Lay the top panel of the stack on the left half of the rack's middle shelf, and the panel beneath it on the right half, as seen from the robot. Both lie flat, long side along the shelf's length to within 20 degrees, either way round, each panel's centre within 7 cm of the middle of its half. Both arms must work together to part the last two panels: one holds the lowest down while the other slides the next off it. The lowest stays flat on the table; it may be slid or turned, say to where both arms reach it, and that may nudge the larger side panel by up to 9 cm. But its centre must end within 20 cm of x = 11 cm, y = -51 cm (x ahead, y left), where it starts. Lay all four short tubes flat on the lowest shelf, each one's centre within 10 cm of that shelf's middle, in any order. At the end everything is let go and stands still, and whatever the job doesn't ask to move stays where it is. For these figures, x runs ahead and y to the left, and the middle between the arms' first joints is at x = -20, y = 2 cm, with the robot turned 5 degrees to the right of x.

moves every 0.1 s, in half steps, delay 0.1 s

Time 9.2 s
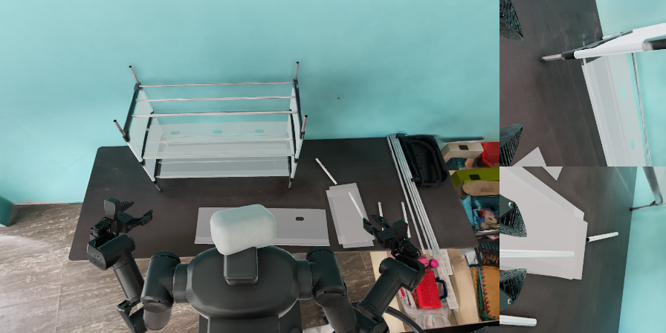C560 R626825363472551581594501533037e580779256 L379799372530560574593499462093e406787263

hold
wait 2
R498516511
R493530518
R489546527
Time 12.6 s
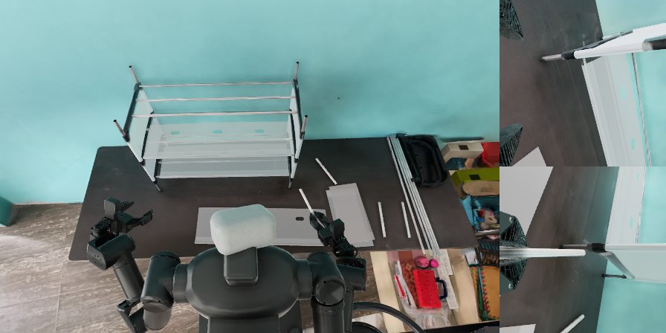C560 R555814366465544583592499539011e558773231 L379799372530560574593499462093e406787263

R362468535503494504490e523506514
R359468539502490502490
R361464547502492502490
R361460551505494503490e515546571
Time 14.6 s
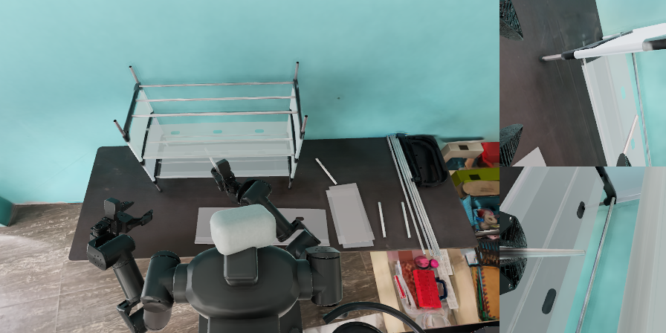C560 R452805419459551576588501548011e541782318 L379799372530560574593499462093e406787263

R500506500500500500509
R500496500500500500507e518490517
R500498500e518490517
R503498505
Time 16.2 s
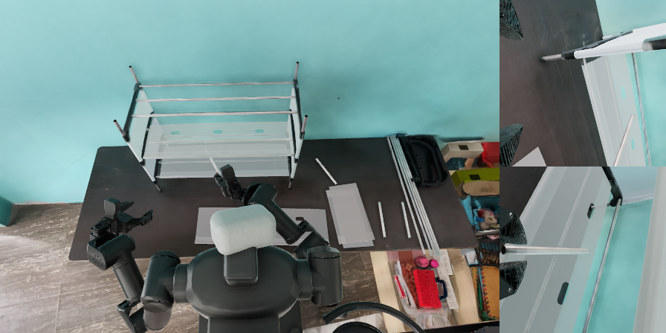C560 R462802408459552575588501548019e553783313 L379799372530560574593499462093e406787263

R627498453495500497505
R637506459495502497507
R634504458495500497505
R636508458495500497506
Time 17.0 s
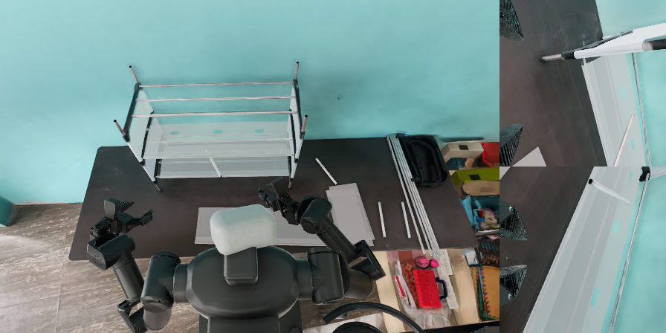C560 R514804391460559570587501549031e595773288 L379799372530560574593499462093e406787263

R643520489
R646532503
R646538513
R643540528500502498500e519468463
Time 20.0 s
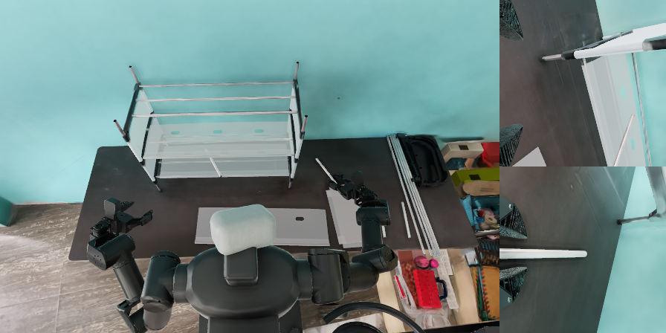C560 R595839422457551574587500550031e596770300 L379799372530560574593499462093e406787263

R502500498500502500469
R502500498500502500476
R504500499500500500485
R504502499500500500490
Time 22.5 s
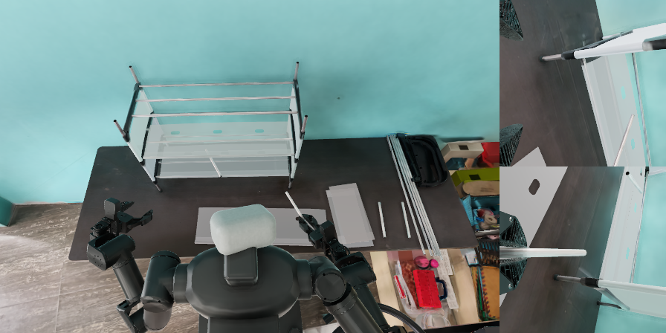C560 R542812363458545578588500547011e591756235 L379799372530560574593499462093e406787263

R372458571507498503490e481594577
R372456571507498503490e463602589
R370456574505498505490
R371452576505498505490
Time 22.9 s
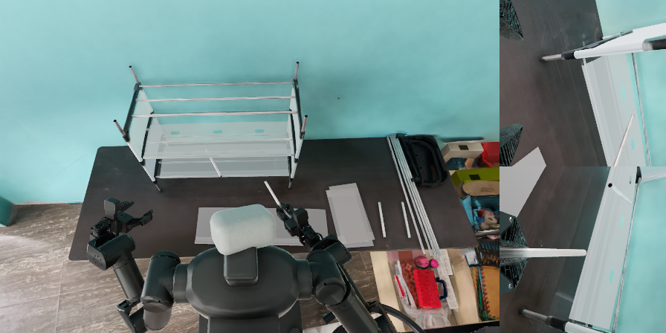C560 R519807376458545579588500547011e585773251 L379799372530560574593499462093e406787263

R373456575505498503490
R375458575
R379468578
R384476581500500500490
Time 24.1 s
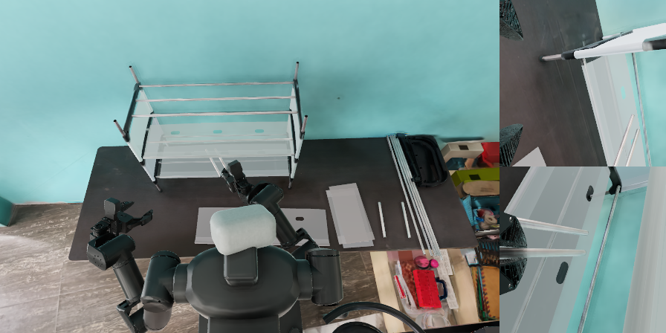C560 R462803419459551576588500548011e543786310 L379799372530560574593499462093e406787263

R496522501500500500514
R500508500500500500509e528492519
R498500500500500500507e527492521
R505500505
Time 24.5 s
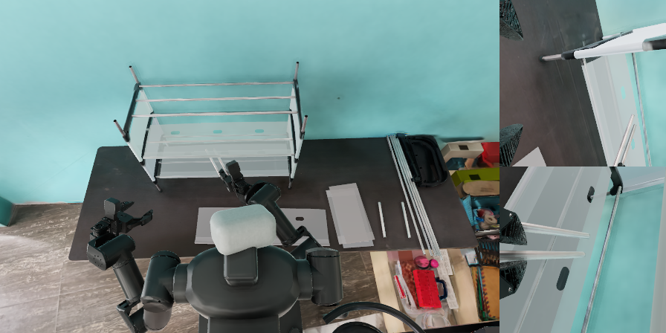C560 R462806419459551576588501547019e544785312 L379799372530560574593499462093e406787263

hold
hold
hold
hold
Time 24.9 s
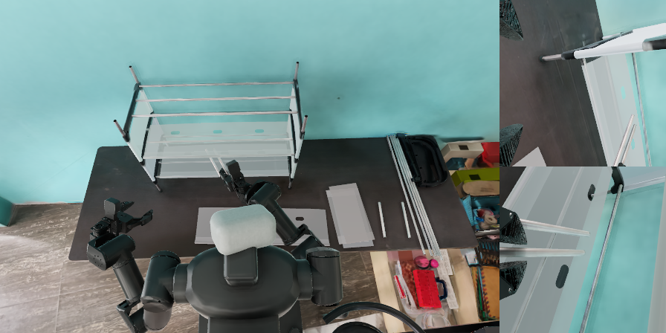C560 R462806419459551576588500548019e545785313 L379799372530560574593499462093e406787263

hold
hold
hold
hold
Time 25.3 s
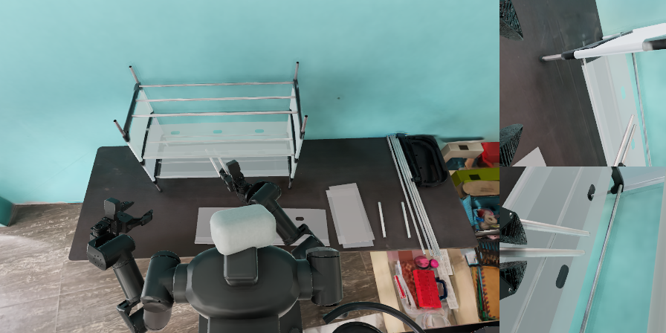C560 R462806419459551576588500548019e546785312 L379799372530560574593499462093e406787263

hold
R510490480
R520480459
R553474440498502500500
R580474430498504500500e568514455
R613486446496508499505e584508452
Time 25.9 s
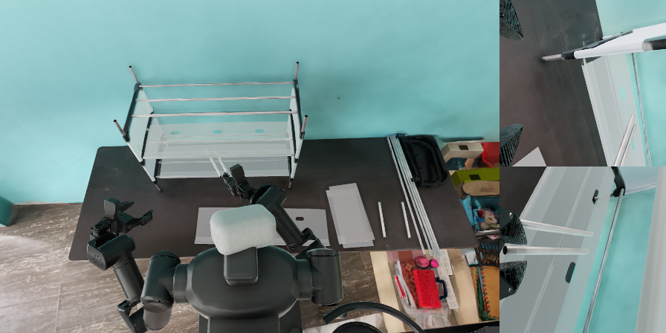C560 R471802409460552576589501546019e553787306 L379799372530560574593499462093e406787263

R631502461495508495505
R641506471495512495508
R639508469493512497506
R636508468493512497507
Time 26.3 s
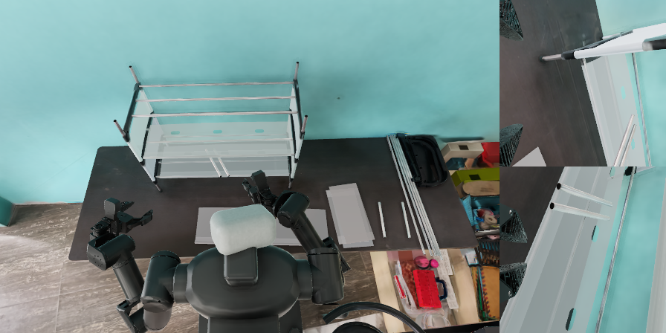C560 R497803401466556575591501541026e568787296 L379799372530560574593499462093e406787263

R638510467493512495505
R637512463495510497506
R639512463497510496500
R639518459497512496500
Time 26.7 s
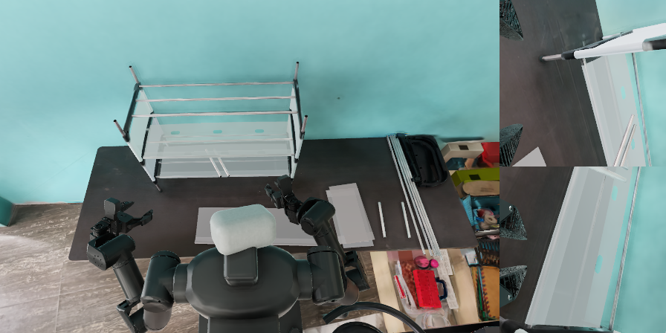C560 R524805395472559576594500534032e582782282 L379799372530560574593499462093e406787263

R636518456497512496500
R635524452498512498500
R637524449500514498500e529448386
R636530445500514498500e511448383
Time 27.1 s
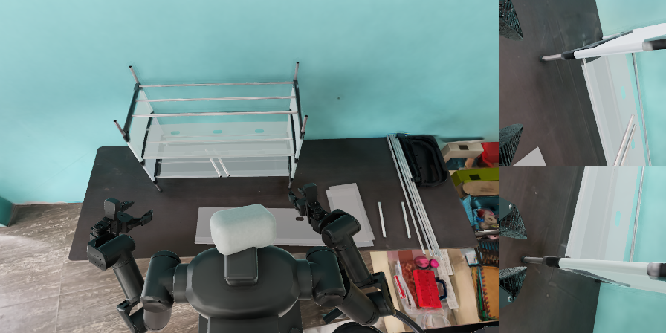C560 R550808387479559578596500527033e593772262 L379799372530560574593499462093e406787263

R633530442500514500500
R635534441500514498500
R637534441500514498500
R635534441502514500500
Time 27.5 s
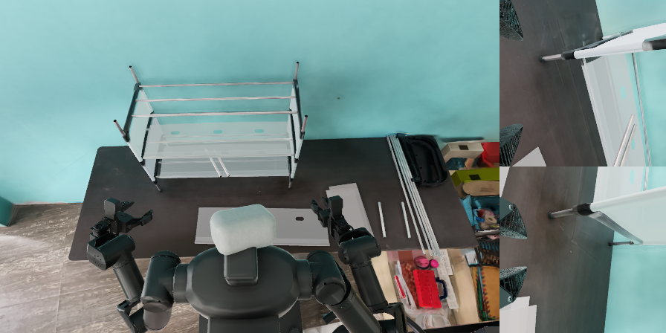C560 R575812377485557581598500519033e593763243 L379799372530560574593499462093e406787263

R637534441502514500500e467474437
R636534439500514500500
R635528443502516500500
R635528443502516500500
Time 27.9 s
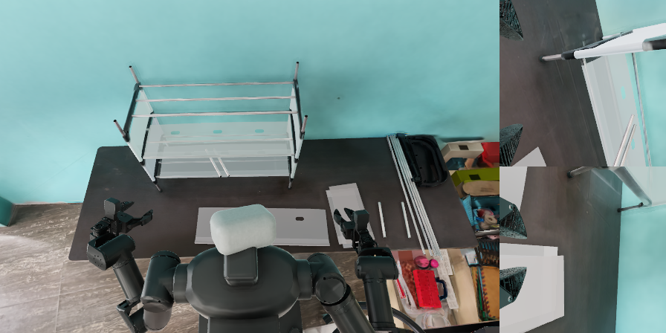C560 R601817367492554584600500510033e588759234 L379799372530560574593499462093e406787263

R633530442502514500500
R635528443502514500500
R633528444502514500500e491516506
R630526447502514500500e495522513
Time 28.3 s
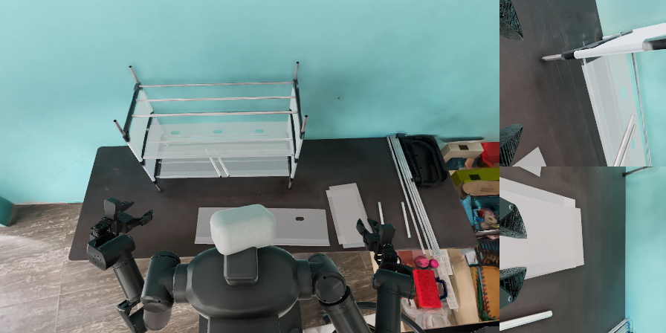C560 R626822356499553585600500501033e587758232 L379799372530560574593499462093e406787263

R625522452504514499500
R597516464502510500500
R568512474500508500500
R531504490
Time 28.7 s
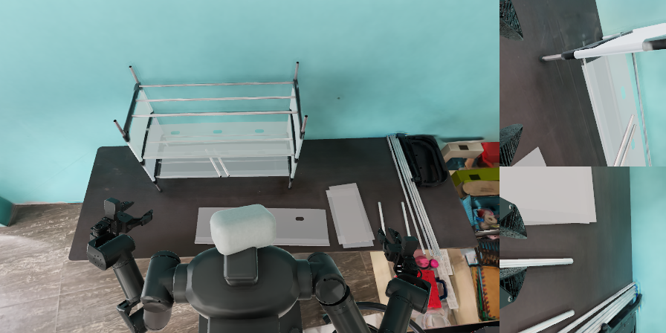C560 R645826349505551586600500494033e587761235 L379799372530560574593499462093e406787263

R509500496
hold
hold
R502514508
R501530516
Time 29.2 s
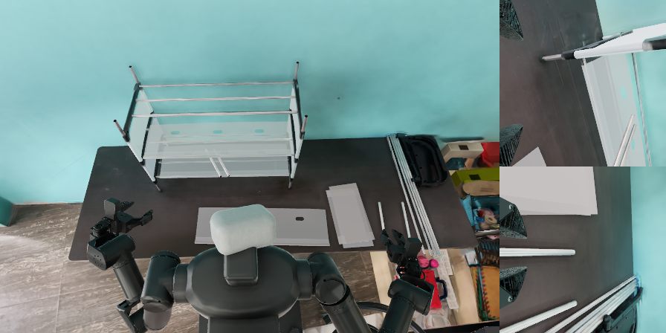C560 R647827349506551586600500493033e588762237 L379799372530560574593499462093e406787263

R499550527
R501560533
R499550525
R497538515
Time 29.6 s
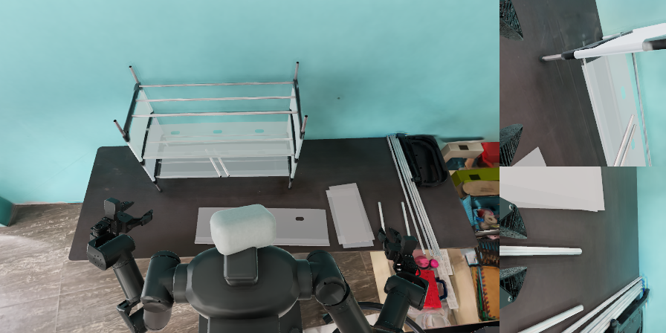C560 R647837354506551586600500493033e589766242 L379799372530560574593499462093e406787263

R499518506500498500487
R498506500500498500487
R500502498500500500470
R500502498500500500476
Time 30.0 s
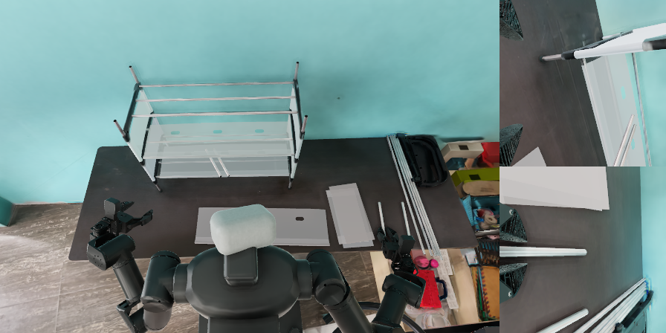C560 R647839355505551586600500494015e589768245 L379799372530560574593499462093e406787263

R500502498500500500485
R498502498500500500490
R498502498500500500490
R498502498500500500490
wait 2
R500474498
R500448498
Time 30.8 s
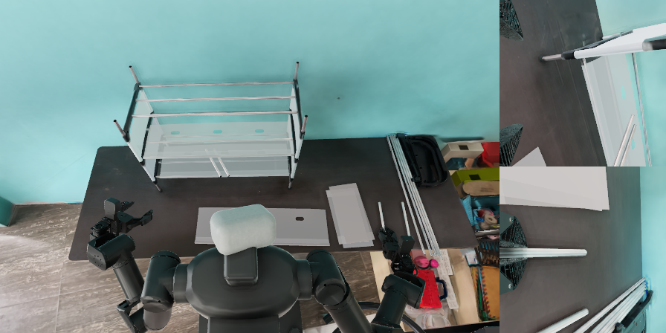C560 R647838354505551586600501494011e589767243 L379799372530560574593499462093e406787263

R481432506502494500490
R457434511502486500490
R414452518504476499490
R382466522504468499490
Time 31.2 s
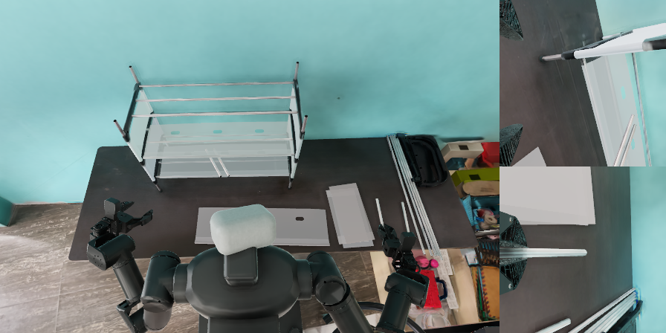C560 R638826356498550587600500503011e589763239 L379799372530560574593499462093e406787263

R362478523504464501490
R360478523504462501490e490498490
R360478523505462503490e491502496
R362474524505462503490
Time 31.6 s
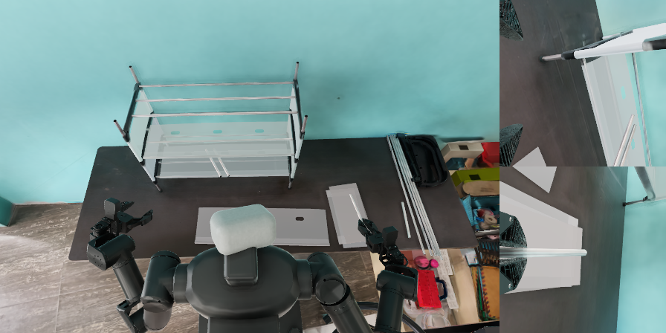C560 R611822360475548584596501528011e588761236 L379799372530560574593499462093e406787263

R360474525504462501490
R360474525504462501490
R358474525504464501490
R361474527504466501490e504516522
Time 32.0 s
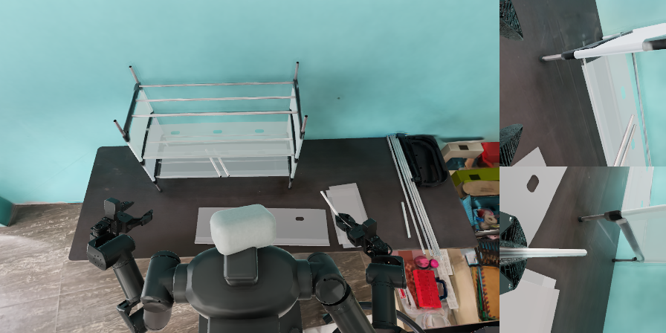C560 R583818365454546576586501552011e589762238 L379799372530560574593499462093e406787263

R361472531504476501490e496522521
R363466539507484503490
R361464541505492503490
R364464544502500502490
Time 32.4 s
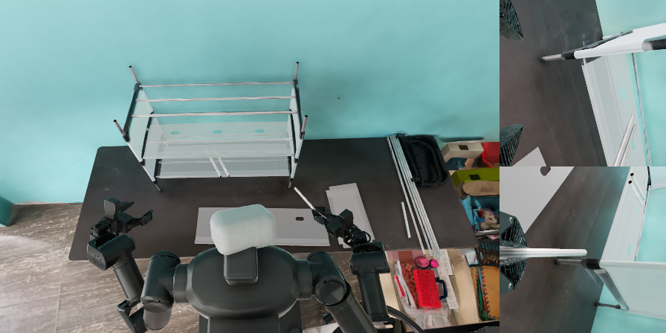C560 R557814371445544571579501561011e589766242 L379799372530560574593499462093e406787263

R363458547504504501490
R361456549505508503490
R361456549505510503490e450564553
R359452550505508503490e438570566
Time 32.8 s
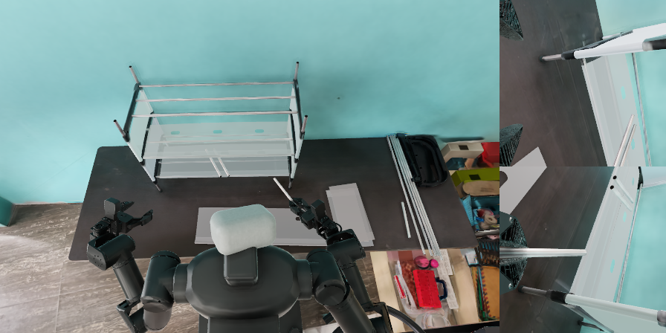C560 R532808381451545575584500555011e583775251 L379799372530560574593499462093e406787263

R361452551505508503490
R362452553505508503490
R365462561502506502490
R371468568500504502490
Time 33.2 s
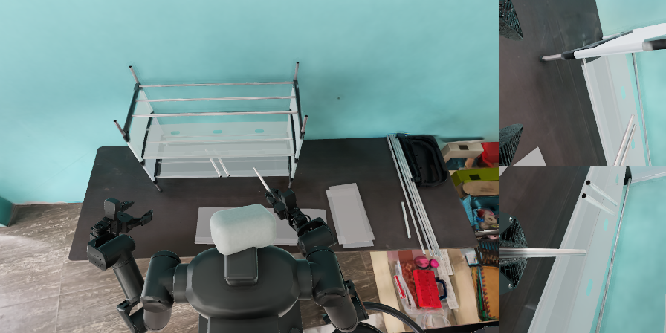C560 R507802391456544578587500549011e568787268 L379799372530560574593499462093e406787263

R383482577498502500490
R390490582498500498490
R402498588495500497490e436498624
R404504587493498497490e442484622
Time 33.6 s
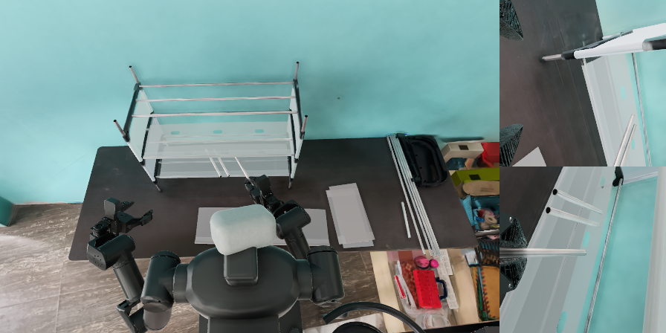C560 R485802407458547578588501547011e552791289 L379799372530560574593499462093e406787263

R421506580495498495490
R432506567495500497490
R461518539
R485528517e519492523
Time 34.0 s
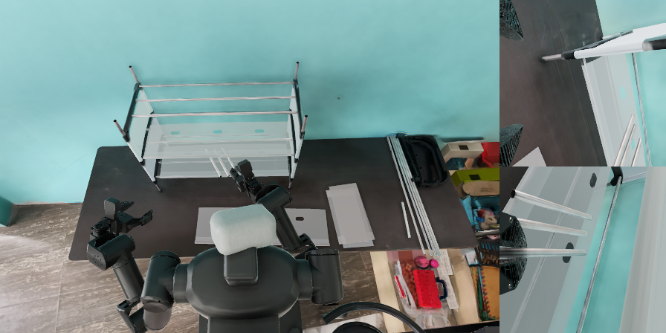C560 R472803419459550576588501547011e544788305 L379799372530560574593499462093e406787263

R500526502500500498514e536494517
R507510503499500496509
R500496502500500500507
hold
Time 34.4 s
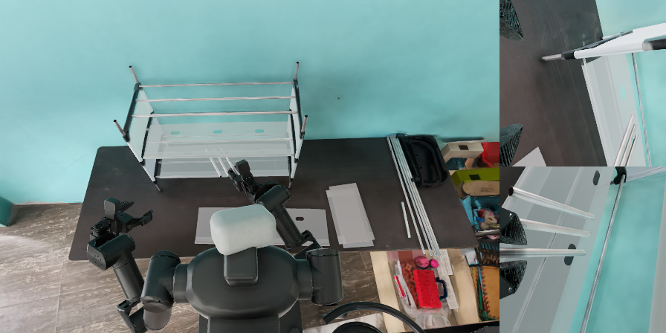C560 R472806420459551575588500547018e547787308 L379799372530560574593499462093e406787263

Re509498504
Re509498504
hold
hold
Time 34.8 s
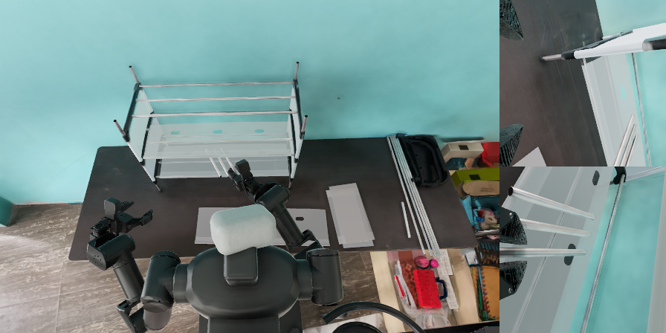C560 R472806420459551576588501547018e547787308 L379799372530560574593499462093e406787263

hold
hold
R510490480
R522478459
R557474439500502498500
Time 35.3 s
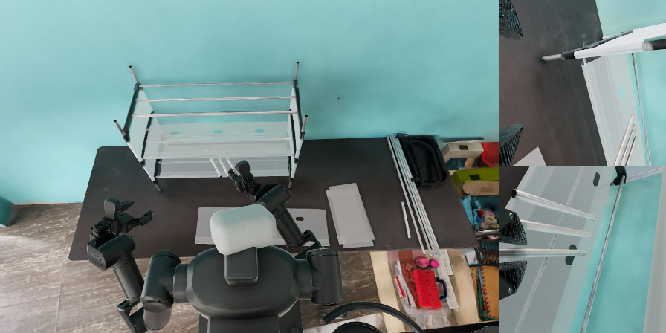C560 R473804416459551575588501547018e550788305 L379799372530560574593499462093e406787263

R583474430498504498500e565510450
R616490441495510497507e577504447
R632502456493512495507
R641510463493512495509
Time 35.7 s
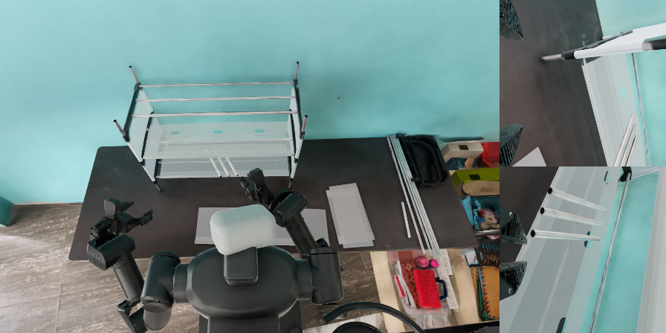C560 R494802404464555575590500543023e561789296 L379799372530560574593499462093e406787263

R639508463493512497506
R641512461493514495507
R641512461495514495505
R639514459495512497506e576470421
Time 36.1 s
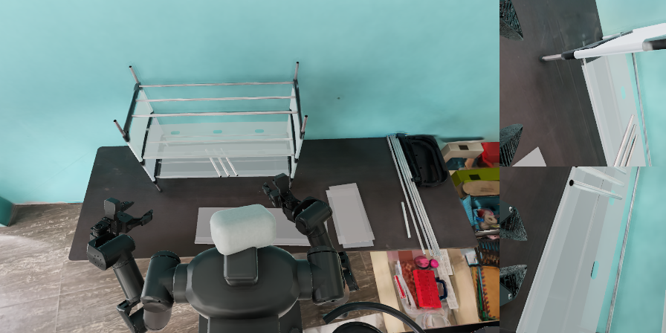C560 R520804397471559575593500536031e574786283 L379799372530560574593499462093e406787263

R641516459495512497500e576460415
R642518458497512496500
R640520457500512498500
R639524453500512498500
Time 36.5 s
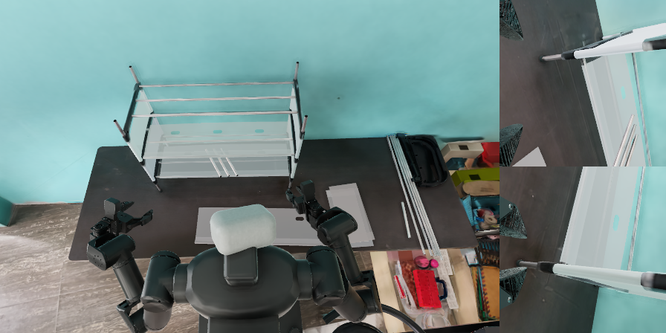C560 R547806389477559577596500529034e586778266 L379799372530560574593499462093e406787263

R641526450500512498500
R641528450500512498500
R642530448500512498500e493458418
R640530448500512498500e485468429
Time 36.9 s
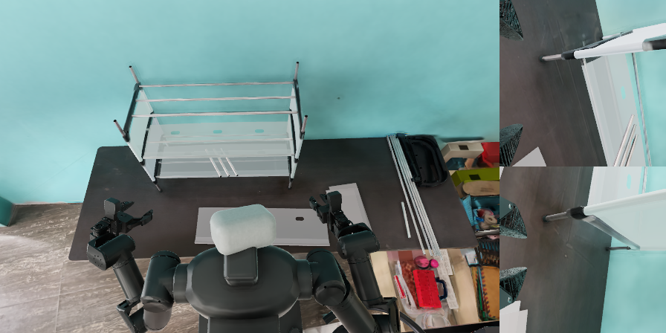C560 R573810381482558579597500523034e591768248 L379799372530560574593499462093e406787263

R641528450502514500500
R641526452502514500500
R641528450500512500500
R641524452500512500500
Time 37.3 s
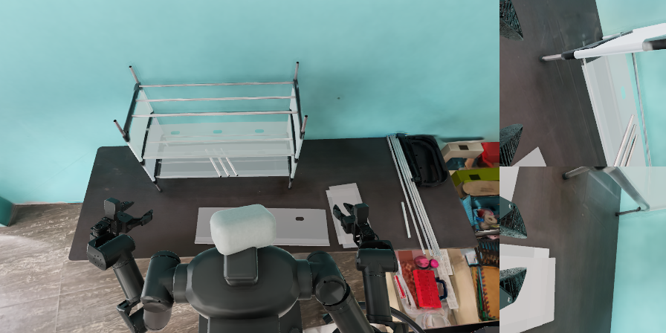C560 R600815372488556582599500515034e588764239 L379799372530560574593499462093e406787263

R641524452502514500500
R639522453502514500500e496504499
R639524451502512500500
R640518457504512499500
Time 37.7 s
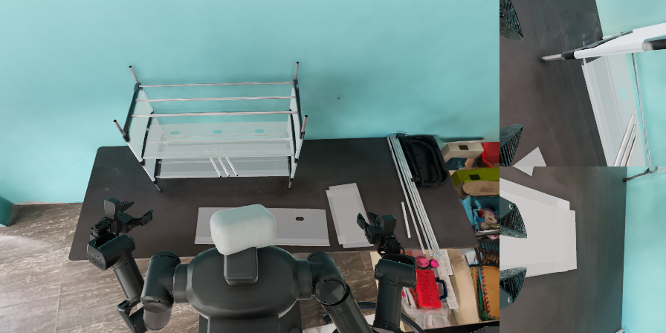C560 R627819363494554584600500508034e589762238 L379799372530560574593499462093e406787263

R638520457502512500500
R638518457502512502500
R638518457504512501500
R635518460504512499500e527512554
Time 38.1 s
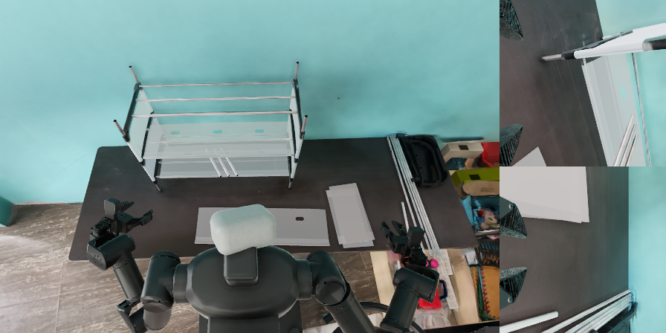C560 R653823354499552585600500501034e593763244 L379799372530560574593499462093e406787263

R631518461502512500500
R601510473502510502500
R572506481502508502500
R533502491
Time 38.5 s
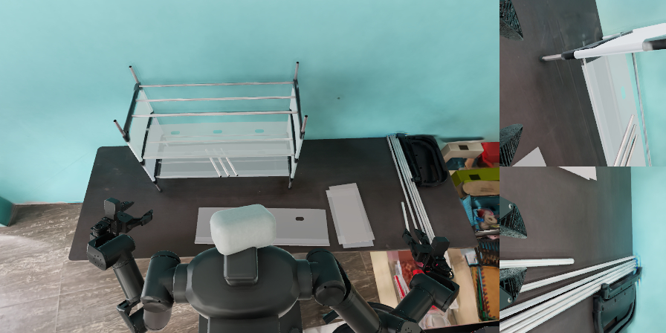C560 R674826348505551586600500494034e599764253 L379799372530560574593499462093e406787263

R510502498
hold
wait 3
R500514510
R501530516
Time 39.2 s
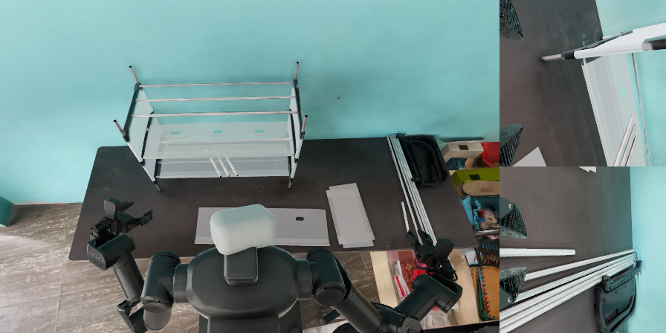C560 R675827348505551586600500494034e600764258 L379799372530560574593499462093e406787263

R501548526500500500492
R502558530500500500492
R499548527500500502493
R500534518
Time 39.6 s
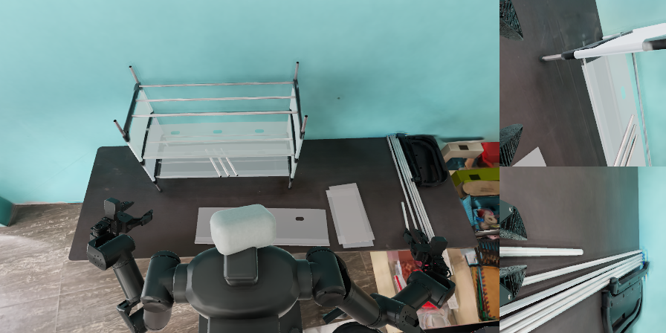C560 R675837353505551586600500494027e601766266 L379799372530560574593499462093e406787263

R502514508500500500493
R500506502500500500493
R500500500500500500475
R500500500500500500478
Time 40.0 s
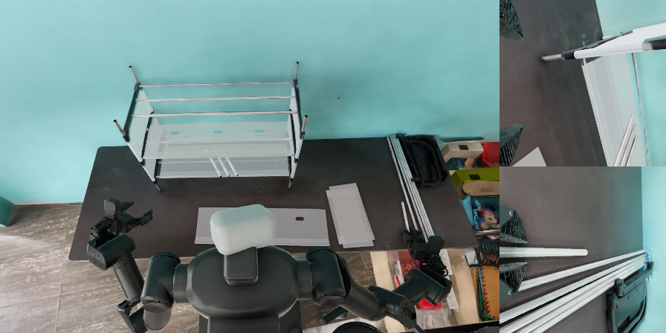C560 R675839354505551586600500494015e602767270 L379799372530560574593499462093e406787263

R500500500500500500486
R500500500500500500490
R500500500500500500490
R500500500500500500490
R500476500
R500450500
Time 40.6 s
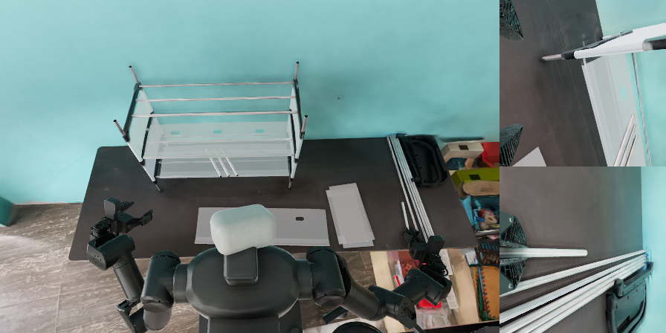C560 R675838354505552586600501494011e601767267 L379799372530560574593499462093e406787263

R477436499
R453438500502496500490
R407460497502492500490
R382472500504492499490
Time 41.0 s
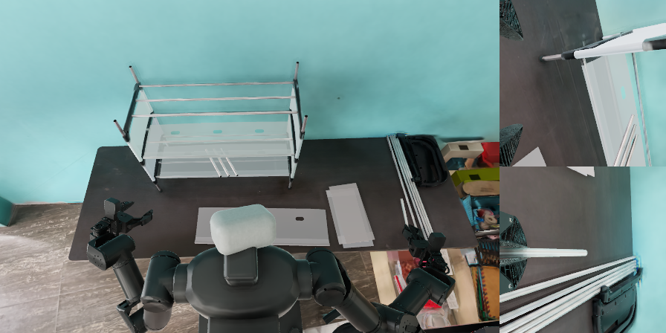C560 R666827355503550586600500496011e596766253 L379799372530560574593499462093e406787263

R361486498502492500490
R362482502504492499490
R360480503504490499490e430508439
R359486501502490502490e431504445
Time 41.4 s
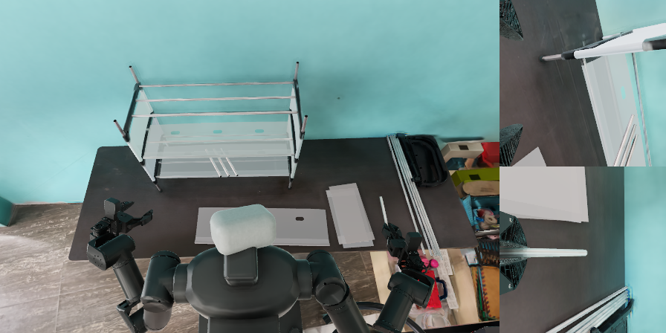C560 R638824355498549587600500502011e584767239 L379799372530560574593499462093e406787263

R360482503502490502490
R360484503502490500490
R359486501502492500490
R357486501502492502490
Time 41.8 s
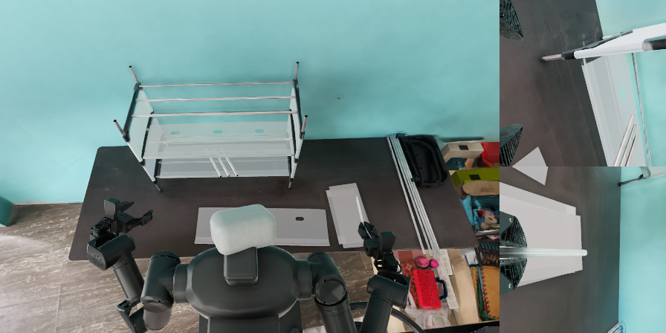C560 R611821355493547588600500508011e573765229 L379799372530560574593499462093e406787263

R357486501504490501490e479462457
R358486503504490501490e494456460
R353490498500490502490
R355486499500490502490
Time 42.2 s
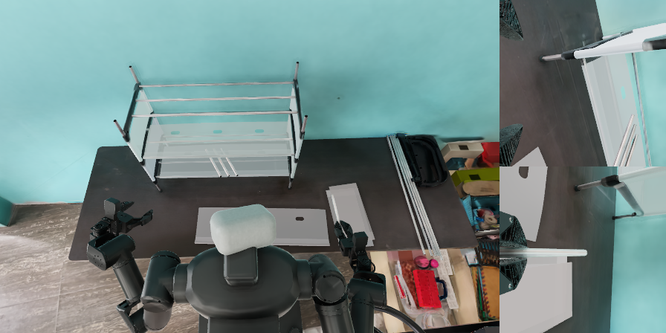C560 R584818356488545588599499514011e568759222 L379799372530560574593499462093e406787263

R356482505503490504490e501476484
R357482511503490504490e519482494
R358478525502484502490
R361472541502484502490
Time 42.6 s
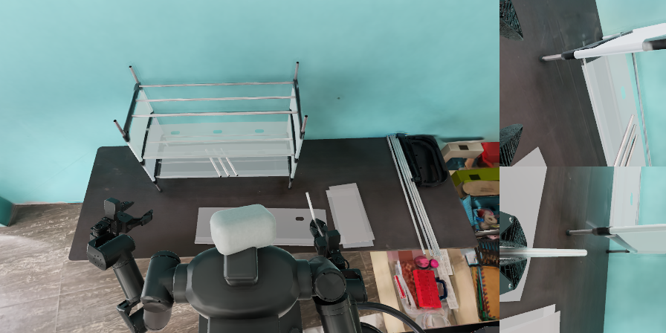C560 R556815358481545587598500521011e569759222 L379799372530560574593499462093e406787263

R375458565505484503490
R381452578505482503490e546570582
R392446592506480501490e545582609
R393446594506478501490
